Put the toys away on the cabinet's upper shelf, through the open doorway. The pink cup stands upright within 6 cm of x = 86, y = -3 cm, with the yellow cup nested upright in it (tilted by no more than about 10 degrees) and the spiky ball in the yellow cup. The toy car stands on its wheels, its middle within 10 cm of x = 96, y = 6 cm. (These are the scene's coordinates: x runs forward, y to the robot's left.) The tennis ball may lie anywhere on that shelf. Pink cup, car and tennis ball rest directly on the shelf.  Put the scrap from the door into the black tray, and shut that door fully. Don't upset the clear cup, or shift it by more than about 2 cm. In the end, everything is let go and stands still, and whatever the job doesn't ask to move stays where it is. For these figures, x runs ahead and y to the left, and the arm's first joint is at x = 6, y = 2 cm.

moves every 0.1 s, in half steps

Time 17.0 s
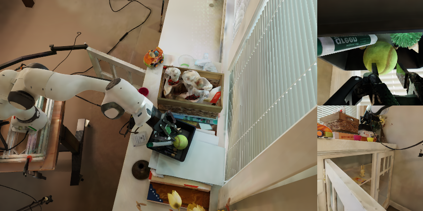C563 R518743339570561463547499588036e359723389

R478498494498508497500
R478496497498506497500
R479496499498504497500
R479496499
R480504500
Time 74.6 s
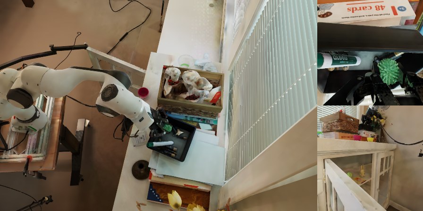C563 R510744349562578493523491597032e358721391

R426414564
R411450575496496508490
R402484577496496511490
R420504556496498511490
R419526546494500509490
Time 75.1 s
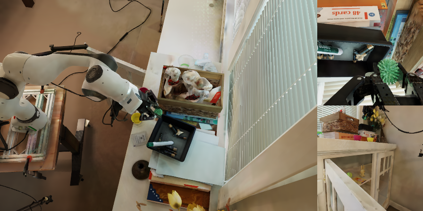C563 R499733362562578496517492598032e345710396

R419540542494502505490
R414552545494502505490
R425544537495504504490
R426552531494504502490
R427560526494504499490
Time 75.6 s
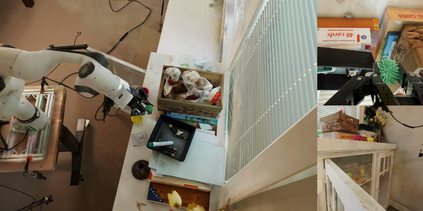C563 R489741369561579495515495599032e333703399

R427574526494506499490
R437562520496506501490
R440564520497506500490
R442566519496506498490
R442572516495506496490
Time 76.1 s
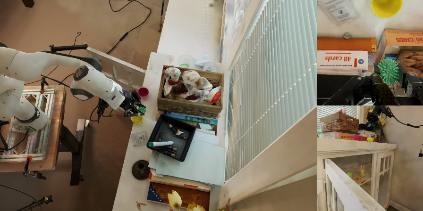C563 R481752373562578493514498599032e325700400

R448562514496504498490
R458556511
R469548509
R478540504
R485536504
